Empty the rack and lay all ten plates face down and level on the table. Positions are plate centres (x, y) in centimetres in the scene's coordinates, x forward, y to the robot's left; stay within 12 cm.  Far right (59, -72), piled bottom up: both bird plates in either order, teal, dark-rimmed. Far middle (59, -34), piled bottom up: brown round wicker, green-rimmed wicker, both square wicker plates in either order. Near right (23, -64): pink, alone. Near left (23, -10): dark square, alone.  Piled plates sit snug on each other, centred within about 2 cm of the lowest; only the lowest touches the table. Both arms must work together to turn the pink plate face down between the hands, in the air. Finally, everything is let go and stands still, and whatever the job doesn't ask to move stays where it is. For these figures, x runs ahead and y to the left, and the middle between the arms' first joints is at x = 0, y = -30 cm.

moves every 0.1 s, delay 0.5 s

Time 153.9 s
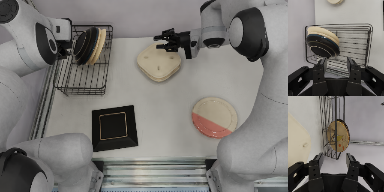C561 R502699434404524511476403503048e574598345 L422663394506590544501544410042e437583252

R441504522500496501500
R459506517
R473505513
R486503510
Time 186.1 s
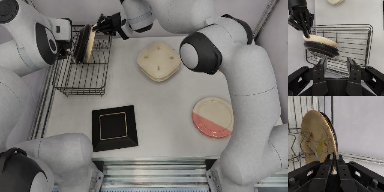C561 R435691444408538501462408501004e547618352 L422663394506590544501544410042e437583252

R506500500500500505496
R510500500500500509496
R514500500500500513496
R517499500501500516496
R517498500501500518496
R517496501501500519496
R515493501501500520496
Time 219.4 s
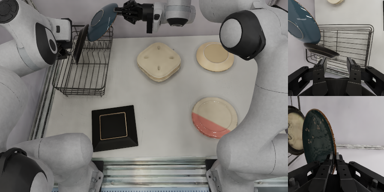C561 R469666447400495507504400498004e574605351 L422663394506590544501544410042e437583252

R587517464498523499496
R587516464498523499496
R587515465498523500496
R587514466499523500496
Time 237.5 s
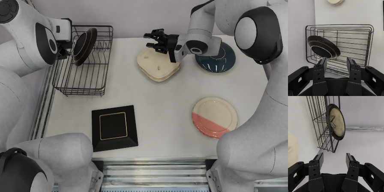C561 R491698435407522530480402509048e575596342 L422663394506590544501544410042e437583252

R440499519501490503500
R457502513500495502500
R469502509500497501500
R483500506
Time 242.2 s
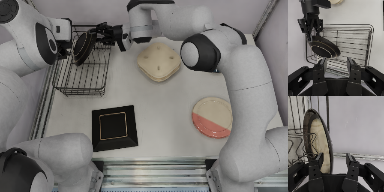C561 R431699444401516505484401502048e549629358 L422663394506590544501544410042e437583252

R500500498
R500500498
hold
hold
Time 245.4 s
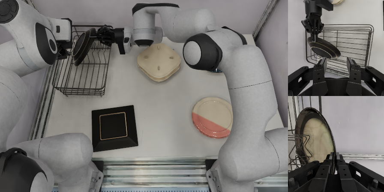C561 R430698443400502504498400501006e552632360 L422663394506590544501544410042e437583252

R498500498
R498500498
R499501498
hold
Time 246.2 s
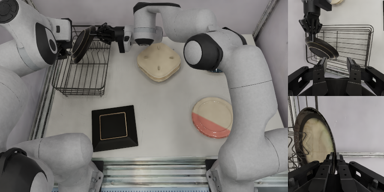C561 R430696444400500505500400501006e552633360 L422663394506590544501544410042e437583252

R506486499500499502494
R508482499500500503494
R510478500500500503494
R511475499500500503494
R511474497500500503494
R512473495
R512472493500499502494
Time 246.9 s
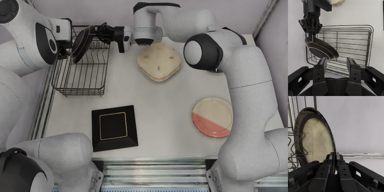C561 R430695444400498505502400501006e552633360 L422663394506590544501544410042e437583252

R514471492500499503494
R517470492500499504494
R522468492500499503494
R527467491499500503494
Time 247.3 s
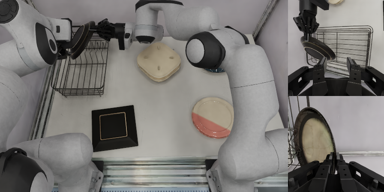C561 R431688446400493506507400500006e554631360 L422663394506590544501544410042e437583252

R532465491
R536463490
R545466488
R552469487499499497494
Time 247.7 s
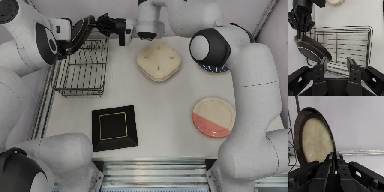C561 R433681445401489505511401499006e556628360 L422663394506590544501544410042e437583252

R562477486498499496494
R569484486497500496494
R575492484496503496494
R578498482496505496494
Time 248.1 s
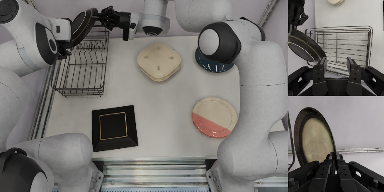C561 R439670446401484506516401499006e562621358 L422663394506590544501544410042e437583252

R582505480496510496494
R584509478497515497494
R586512476498519497494
R588514474498520496494
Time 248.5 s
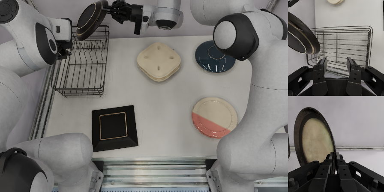C561 R457661446402483507516401497006e571609353 L422663394506590544501544410042e437583252

R589515473498521496494
R589514473498522496494
R590513474498522497494
R589512474498522497494
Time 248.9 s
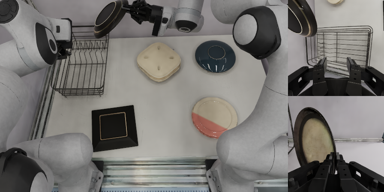C561 R477661445403483518517401497006e579601347 L422663394506590544501544410042e437583252

R589511474498522498494
R588510475499522498494
R588509475499522498494
R587509475499522499494
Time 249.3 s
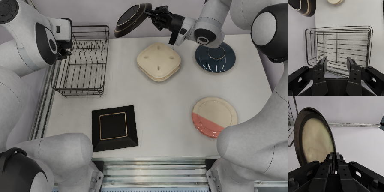C561 R504666442411484542515401493006e586591336 L422663394506590544501544410042e437583252

R587508475499522499494
R586508475499522499494
R585507475499522500494
R584507476500522500494
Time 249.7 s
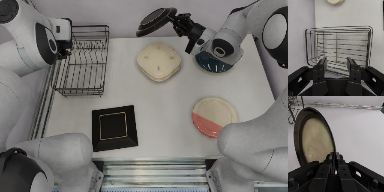C561 R529670439423485562512401491006e588585327 L422663394506590544501544410042e437583252

R583506476500521500494
R583506476500521500494
R578508476500520500494
R573509477500519500494
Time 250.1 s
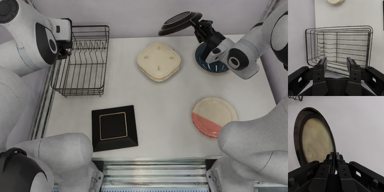C561 R554674436440485579509401489006e590582322 L422663394506590544501544410042e437583252

R552516479500514501494
R533523483500509501494
R515525487500504501494
R505526491
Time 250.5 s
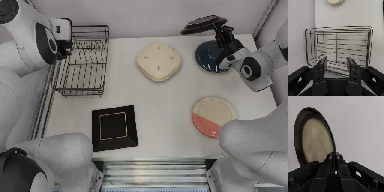C561 R576678433457485589506401487006e593582319 L422663394506590544501544410042e437583252

R502519493
R502511495
R503503496
R503499496
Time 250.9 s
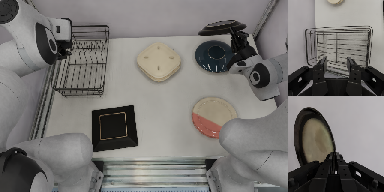C561 R593682429471485595503401486006e597583319 L422663394506590544501544410042e437583252

R503498496
R500499496
R498500496
R496500496
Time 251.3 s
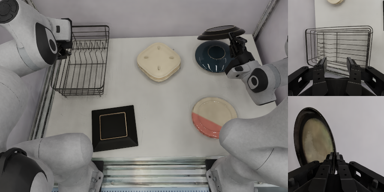C561 R593688428472486595504401486006e600585323 L422663394506590544501544410042e437583252

R496500497
R497499497
R498499498
R499499498
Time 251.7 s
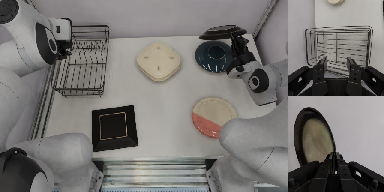C561 R594687428473485595503401485006e600585323 L422663394506590544501544410042e437583252

R500499498
hold
hold
hold
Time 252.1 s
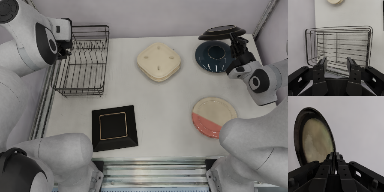C561 R594687428472485595504401486006e600585323 L422663394506590544501544410042e437583252

hold
hold
R499503500499499500494
R499508501498499499494
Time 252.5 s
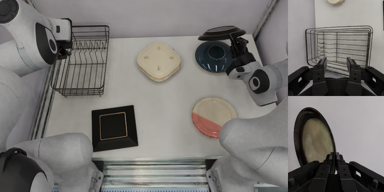C561 R593688427472485595505401486006e600585323 L422663394506590544501544410042e437583252

R499515501497498499494
R500522502495498498494
R501526503494498498494
R501528505495498498494
R501526507496499499494
R501524509
R501522510
R501520510
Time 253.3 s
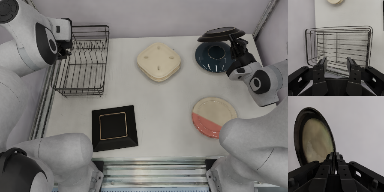C561 R593689426470487594504401488006e601586323 L422663394506590544501544410042e437583252

R502517509
R502515509
R503516505499499498514
R503517501499499497505
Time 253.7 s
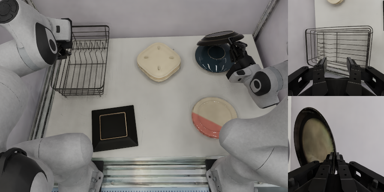C561 R593693426469490594504401491006e602587325 L422663394506590544501544410042e437583252

R504520498498500497510
R505524495498500498500
R505528492497501498509
R505532489497501498505
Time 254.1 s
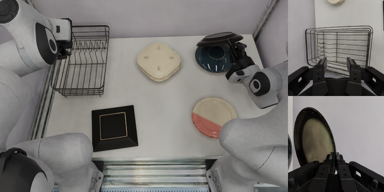C561 R593695426469490594505400491006e603588326 L422663394506590544501544410042e437583252

R505536487496501497509
R505537485496501497505
R505538485496501497509
R505538486496501497505
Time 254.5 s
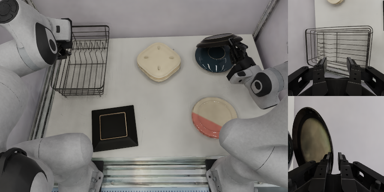C561 R594695425467491594504400492016e603588326 L422663394506590544501544410042e437583252

R505539487497501497509
R505540488497501498505
R504541491497501498509
R504543493496501498505
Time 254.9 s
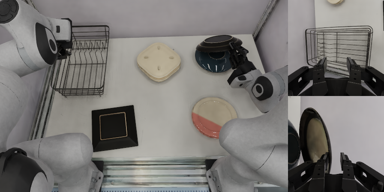C561 R595700422467493594503400494025e605590327 L422663394506590544501544410042e437583252

R504542496497501497509
R504542498497501497505
R504541499497501497509
R503541500497500498500
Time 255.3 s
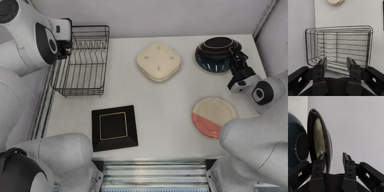C561 R595707418467496594503400497035e608593330 L422663394506590544501544410042e437583252

R503540500496500497500
R502539501495500497500
R502537501492500496500
R501535501488500495500
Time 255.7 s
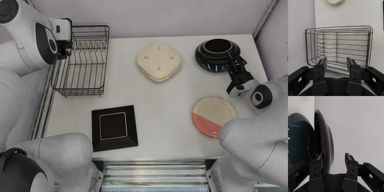C561 R596714417468499595502400499044e611596334 L422663394506590544501544410042e437583252

R501532497487500494500
R502527493487500494500
R504523487486501495500
R506521483485501495500
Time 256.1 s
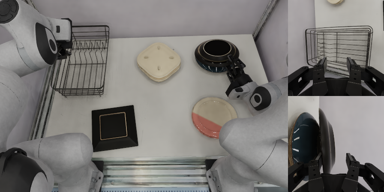C561 R596719417468501595502400501048e612599336 L422663394506590544501544410042e437583252

R506518480485502495500
R505516478486502495500
R503513482489502497500
R502512486491502498500
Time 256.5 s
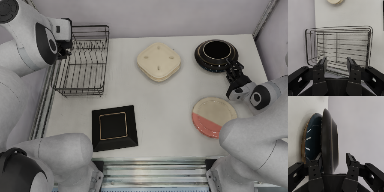C561 R597725416467511594497401511048e612599336 L422663394506590544501544410042e437583252

R501512491493502498500
R500514492494501498500
R500516493494501498500
R500517493494501499500
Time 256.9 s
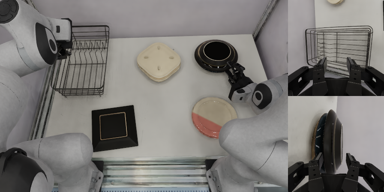C561 R598727412467520592494402519048e610597334 L422663394506590544501544410042e437583252

R500515495495501499500
R500511497497501499500
R500507500
R500505501
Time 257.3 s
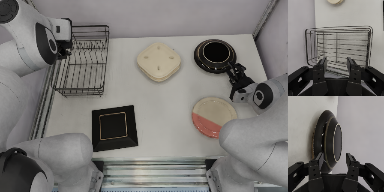C561 R599726411468522592494402521048e609595332 L422663394506590544501544410042e437583252

R500504501
R500503501
R501503501
R501502501
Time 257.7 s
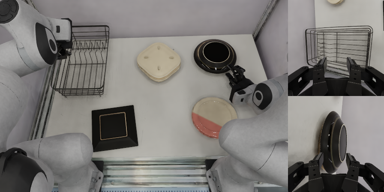C561 R599729409469527591493404526048e608595333 L422663394506590544501544410042e437583252

R501501502
R501500502
R501500503
R501500502
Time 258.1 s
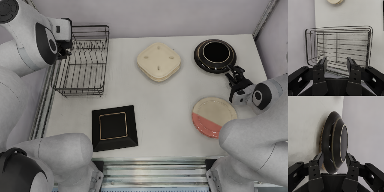C561 R598729409469527591493404526048e608595333 L422663394506590544501544410042e437583252

hold
hold
hold
hold
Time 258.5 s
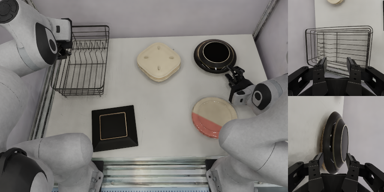C561 R598730409469527591493404526048e609595333 L422663394506590544501544410042e437583252

hold
hold
R495499500499500500500
R490500500
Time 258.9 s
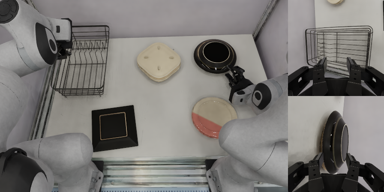C561 R599730410469527591492404526048e609595333 L422663394506590544501544410042e437583252

R483501500497500500500
R475501499496500499500
R470502497494499499500
R468502496494499498500
R469500495494499498500
R471497494494499498500
R472496494494499498500
R473494494494499497500
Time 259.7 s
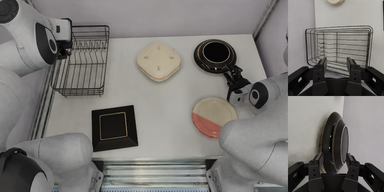C561 R596731411470528591493404527048e607595334 L422663394506590544501544410042e437583252

R476492495494499497500
R479491496495499497500
R486490499496499498500
R493491500497499498500
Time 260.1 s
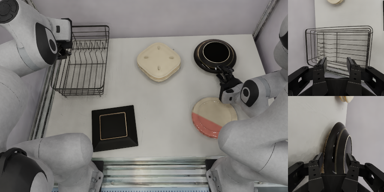C561 R587733411470532590492405531048e604595336 L422663394506590544501544410042e437583252

R498491502
R501492504
R501493507
R501493508
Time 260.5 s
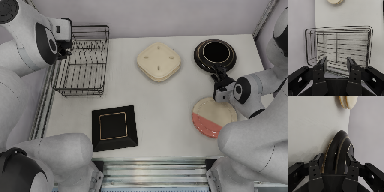C561 R581734412470536588490407535048e600594336 L422663394506590544501544410042e437583252

R500493508
R499493509
R499493508
R499493508
